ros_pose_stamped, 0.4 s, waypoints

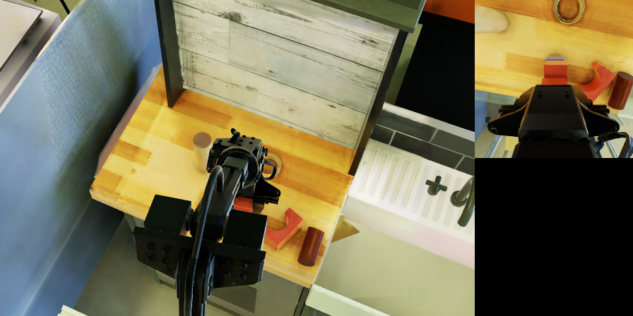R 291 65 78, 0 1 -100, 22 -98 -1, 29. Camera -35 -73 912, 41 19 -89, 42 -91 0
pose: {position: {x: 0.2909, y: 0.0646, z: 0.0782}, orientation: {x: -0.994, y: -0.109, z: -0.003, w: 0.004}}
gripper: {position: 0.0288}

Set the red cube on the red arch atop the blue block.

pose: {position: {x: 0.2919, y: 0.0617, z: 0.0782}, orientation: {x: -0.994, y: -0.106, z: 0.002, w: 0.004}}
gripper: {position: 0.0000}
